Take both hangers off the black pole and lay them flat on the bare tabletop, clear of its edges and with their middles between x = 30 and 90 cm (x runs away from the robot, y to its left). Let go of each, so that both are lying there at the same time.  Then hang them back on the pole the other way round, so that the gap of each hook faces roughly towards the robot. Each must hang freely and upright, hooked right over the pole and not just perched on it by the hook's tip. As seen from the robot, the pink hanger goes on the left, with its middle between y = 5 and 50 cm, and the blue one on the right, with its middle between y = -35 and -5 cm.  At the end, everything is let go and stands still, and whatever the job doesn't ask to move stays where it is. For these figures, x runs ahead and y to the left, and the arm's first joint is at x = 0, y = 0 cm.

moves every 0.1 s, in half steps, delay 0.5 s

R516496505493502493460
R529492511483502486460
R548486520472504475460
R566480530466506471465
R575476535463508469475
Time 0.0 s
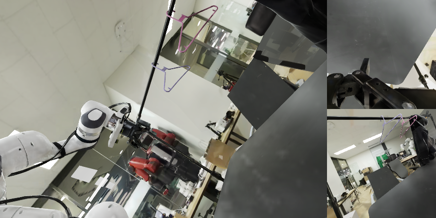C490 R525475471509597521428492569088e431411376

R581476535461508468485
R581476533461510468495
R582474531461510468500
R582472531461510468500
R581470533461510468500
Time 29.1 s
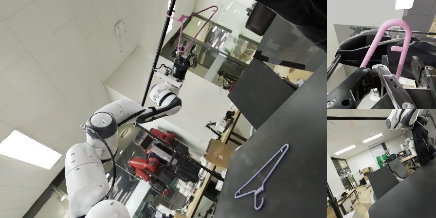C490 R637454423551500414499600499040e498438423

hold
hold
R500500500500500500460
R500500502500498500460
R500500502500498500464
R500500500500500500474
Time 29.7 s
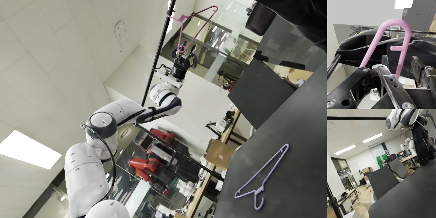C490 R637455423552501414499600500040e498438423

R500500500500500500484
R500500500500500500493
R500500500500500500493
R500500500500500500493
hold
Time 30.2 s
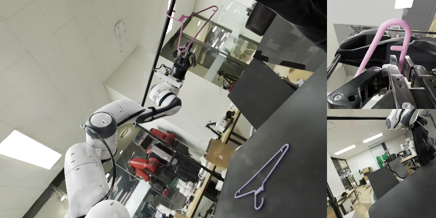C490 R636454423552500414499600500012e498438423

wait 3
R500480500
R500462500
R500450500
R502444500
R504456502
R506470505
R508484505
R507490507
R508494505
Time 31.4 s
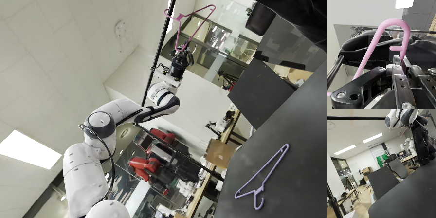C490 R636451423552501414500600501007e497437422

R508496505
R506500505
R506502503
R504502500
hold
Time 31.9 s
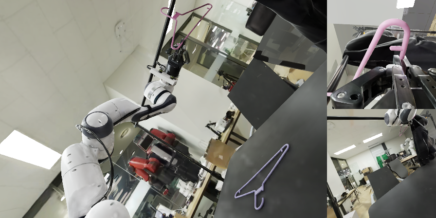C490 R636447423552501415499600501007e496436421

hold
R496500498
R496500498
R494500497
R494500497
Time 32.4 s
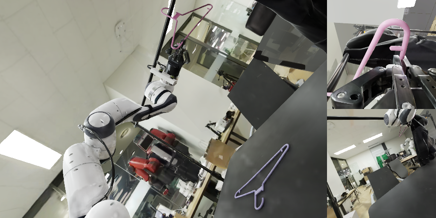C490 R637446423552500415498600500007e497437422

R494500497
R494500497
R467500487
R440500477
R432500476
R414500470
R401500463
R391502458
R409504464500494498493
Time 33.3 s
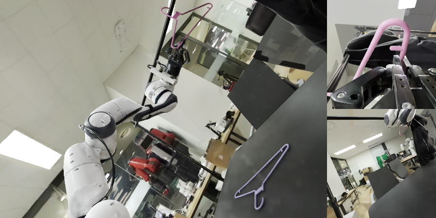C490 R636446423551500414498600499007e496437422

R411522466504488502493
R410540468505482508493
R418548473507480509493
R439568485513472517493
R460586496518466524493
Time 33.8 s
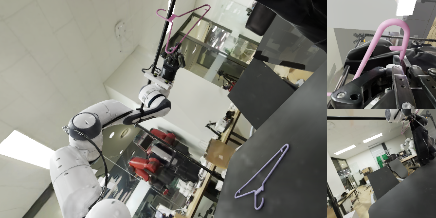C490 R624445418549501413497600500007e488427417

R472574500516472520493
R476584502520472524493
R482592504522470528493
R482576502518474524493
R482578502518474528493
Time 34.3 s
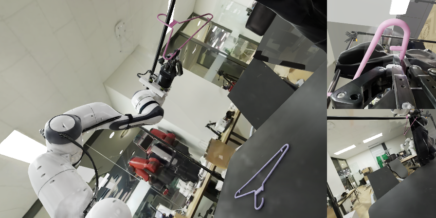C490 R614452414555508417489599502007e477418409

R482586504519470532493
R482572504518476526493
R480578502518474528493
R481586506519472530493
R479572506518476526493
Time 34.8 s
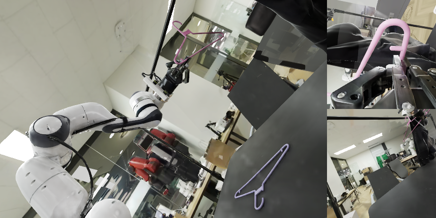C490 R613466415566523428474596508007e472414402

R479576506518476528493
R479584510519472532493
R479570508518476526493
R479576506518476528493
R479584510519474530493
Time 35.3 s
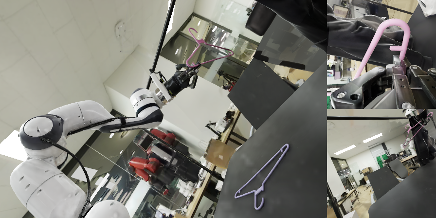C490 R614480417570541441457590511007e470413398

R479568510516478525493
R483576511518476526493
R487586515519472530493
R489574515518478526493
R491582513518476526493
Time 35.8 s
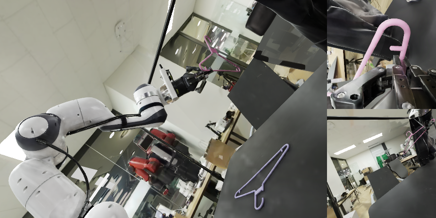C490 R614493418569557456441580510007e471413396

R492590517520474528493
R491574515516478523493
R493580513516476525493
R492586519518474528493
R490570519516478522493
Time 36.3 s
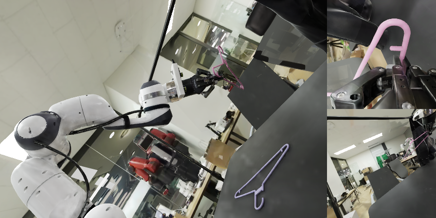C490 R613506419564571471427568507007e474413395

R492576519518476524493
R494582520520474526493
R494566518516478520493
R503570516516476522493
R506576519518474524493
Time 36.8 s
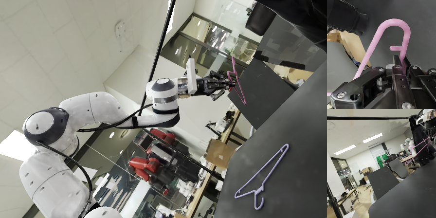C490 R613520420553584487416553501007e480416396

R506562519516480520493
R508570519516478523493
R506578521518476528493
R506562523516480523493
R510568521518480526493
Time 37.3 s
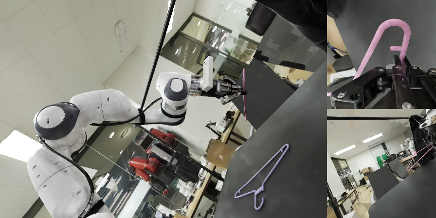C490 R612534422539592502408539492007e487420395

R508578523519476530493
R508562523518480524493
R512570523520480526493
R510578525520476528493
R510560525518482524493
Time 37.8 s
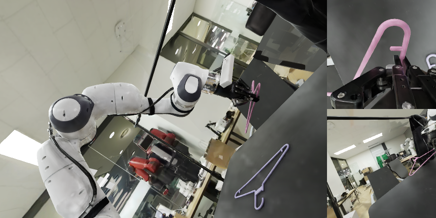C490 R612547423524596514405526481007e498426391

R512568525518482524493
R512576525520480524493
R510570525520482524493
R512580523518486520493
R514580521515490515493
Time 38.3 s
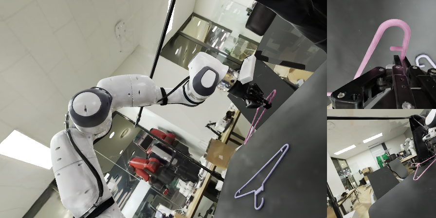C490 R611561424504597523406511468007e509436387

R512576521513494511493
R510560521511496509493
R508548519509498507493
R507536515506498505493
R505528514
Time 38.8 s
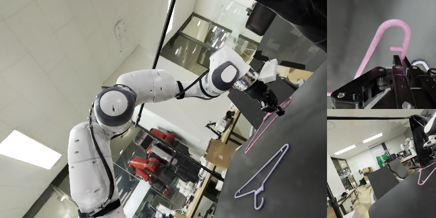C490 R611575426488595530410501457007e519450384

R503522512
R501520512
R501518512
R501518512
R501518512
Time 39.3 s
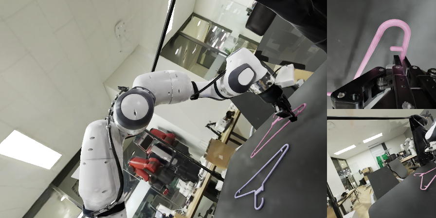C490 R612587427483593533411499455007e524462384

R501516510
R501512510
R501508508
R501504508
R501502508
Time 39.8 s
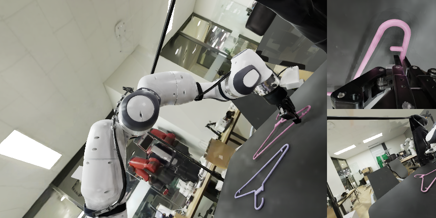C490 R612590427482593533411499455007e525465384

R501500508
R501500506
hold
hold
hold
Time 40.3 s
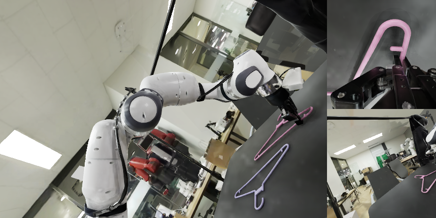C490 R612592427482592534411499455007e525466384

hold
R500500498500502500533
R500500498500502500533
R500500498500502500531
R500500500500502500522
R500500498500502500512
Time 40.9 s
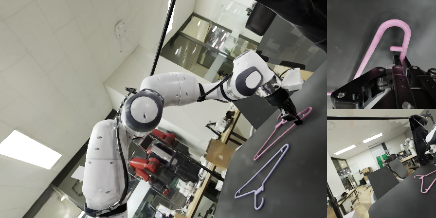C490 R612592428482592534411499454007e526467384

hold
hold
hold
hold
hold
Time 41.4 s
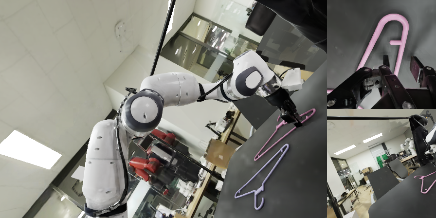C490 R612592428482592534411499454039e526467384

hold
hold
hold
R496470500
R496440500
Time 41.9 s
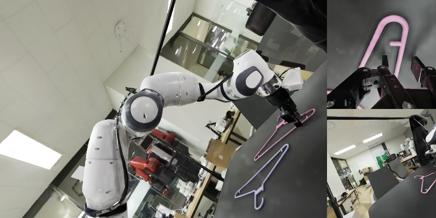C490 R613592428482592534411499455040e525466384

R479406508498494500500
R459378514494490497500
R425392526492484499500
R399418531488480499500
R389448528486480499500
R387470528486480497500
R393482525486482497500
R404484518486484495500
R421484511488486495500
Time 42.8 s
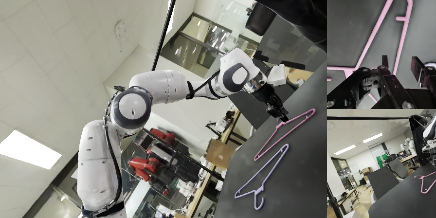C490 R612579433484593534412503452040e522458385

R433482504490488495500
R446482501490490497500
R456482498492492497500
R464484497492494497500
R468484497494496495500
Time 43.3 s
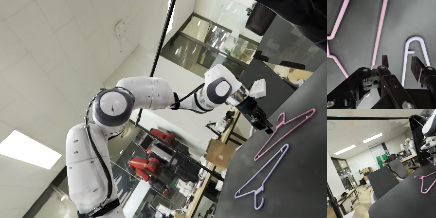C490 R596575441482595527419501441040e516446388

R470486497494496495500
R470486497494496497500
R470484497494496497500
R476484496494496497500
R483484492494498497500
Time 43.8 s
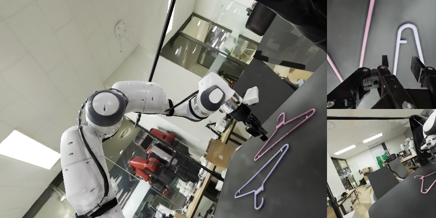C490 R588574444482596523423500437040e512441390

R487486491
R489486489
R491488489
R491488489
R491488489
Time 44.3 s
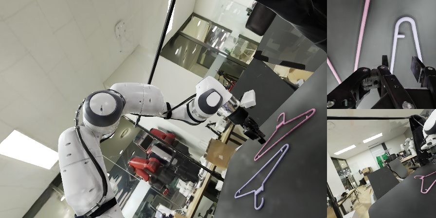C490 R585574445482596521424500435040e511439391

R495492492
R497496494
hold
hold
R502504500
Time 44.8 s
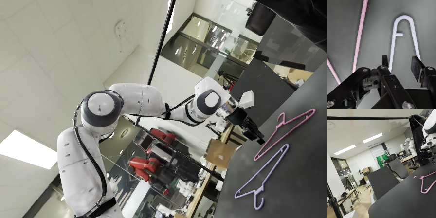C490 R584573445482596520424500435040e510438391

R502504502
R502502502
R502502504
R502502504
R502502504
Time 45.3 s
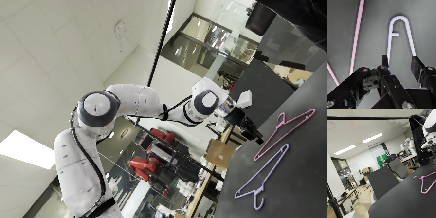C490 R583572444483597519424499435040e509437392

R502502504
R502502504
R499530514
R494556524
R494558522
R492568521
R497564516
R501558514
R503550510
R505542508
R509534507
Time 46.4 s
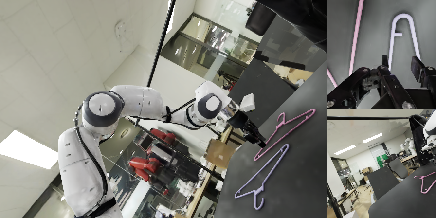C490 R582578446483597519424500434040e510439393

R511530507
R512526505
R512526505
R510526505
R510526505
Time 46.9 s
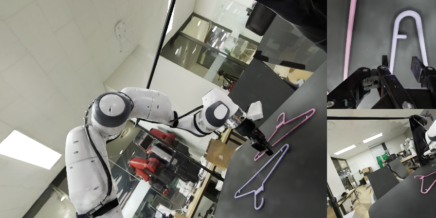C490 R579587449482596520424500435040e514444395

R512520503
R512516501
R514510499
R514508499
R514506499
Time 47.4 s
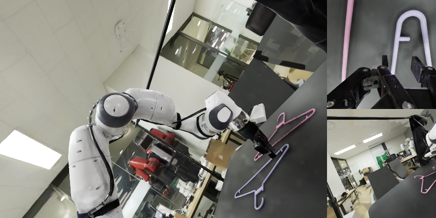C490 R579591450482596520424500435040e515446395

R512506501
R510506501
R506506501
R502504500
hold
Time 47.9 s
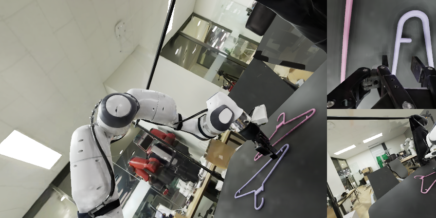C490 R579592450483596520424500435040e516447396

hold
R498496498
R496496498
R496496498
R496498498
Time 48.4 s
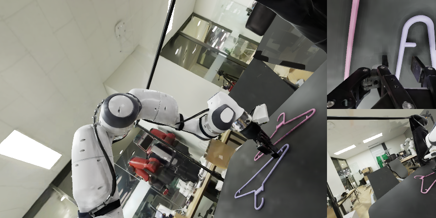C490 R581593450483597519424500435040e517448396

R498498498
hold
hold
R498496500500500500460
R498496500500500500460
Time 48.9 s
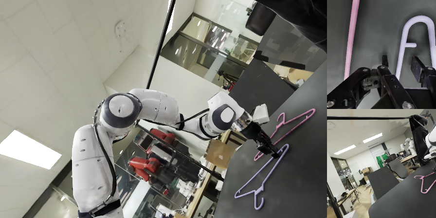C490 R581593450483597519424500435040e517449396

R498496500500500500464
R498496500500500500474
R498498500500500500484
R498498500500500500494
R498498500500500500494
R498498500500500500494
